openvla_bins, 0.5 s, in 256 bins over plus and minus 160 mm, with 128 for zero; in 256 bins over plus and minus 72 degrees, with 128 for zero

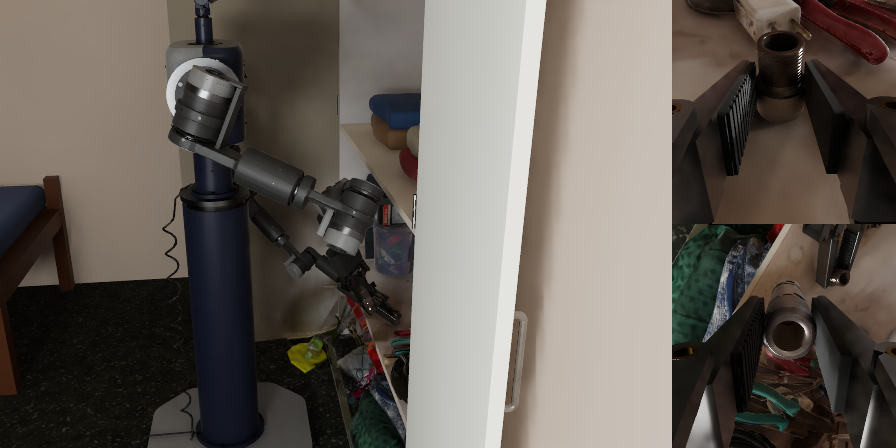R 74 190 1870, 33 70 63, 63 -66 40, 25. L 176 282 2018, 76 55 -35, -56 27 -78, 26. Camera 977, 0 -94 -34

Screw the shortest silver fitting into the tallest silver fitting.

128 128 128 128 128 128 23 128 120 123 128 128 128 25
